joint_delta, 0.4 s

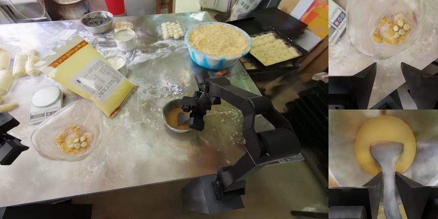R joints 3 97 64 -51 -12 -66, 312 -398 64, 9 22 -97, 94 -35 1, 18. L joints -40 85 76 -69 0 0, 228 258 170, 16 -14 -98, -64 -77 0, 46. Camera -17 -216 664, 54 -8 -84, -14 -99 0

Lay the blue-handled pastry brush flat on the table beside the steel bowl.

R497489499501498513486 L500500500500500500499
